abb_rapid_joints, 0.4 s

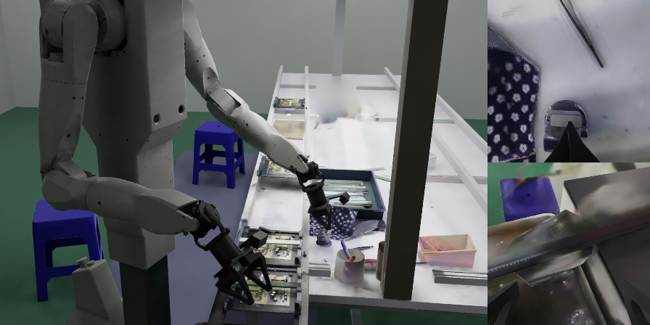R joints 6 -10 -1 97 -1 -41 0, 592 -305 222, 77 -9 -64, 1 -99 15, 89. L joints 1 37 -25 -81 70 40 -35, 508 369 70, 35 10 -93, 23 -97 -2, 0. Torso joints -65. Base. Head 23 57. Camera 1079 -1247 921, -46 82 -34, 87 49 0
T_ROB_R: MoveAbsJ [5.9,-9.7,-0.8,96.6,-0.9,-40.7,0.1], vmax, fine, tool0;
T_ROB_R: g_MoveTo 89.4;
T_ROB_L: MoveAbsJ [1.0,36.7,-24.8,-81.3,70.1,39.8,-35.4], vmax, fine, tool0;
T_ROB_L: g_MoveTo 0.0;
Set_torso [-65.0];
Set_base [0.0,0.0,0.0];
Set_head [22.7,57.4];

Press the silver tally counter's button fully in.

T_ROB_L: MoveAbsJ [0.1,37.8,-25.2,-83.1,71.5,40.0,-36.1], vmax, fine, tool0;
Set_base [-0.1,0.1,0.0];
